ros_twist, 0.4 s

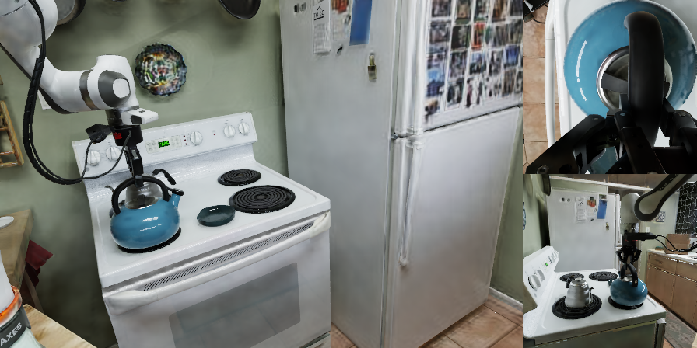R 471 196 189, -3 -2 -100, 48 88 -3, 29. Camera -103 -606 516, 79 51 -35, 52 -85 -8

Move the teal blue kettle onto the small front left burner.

twist: {linear: {x: 0.001, y: 0.000, z: -0.006}, angular: {x: 0.01, y: 0.01, z: -0.02}}
gripper: {position: 0.007}
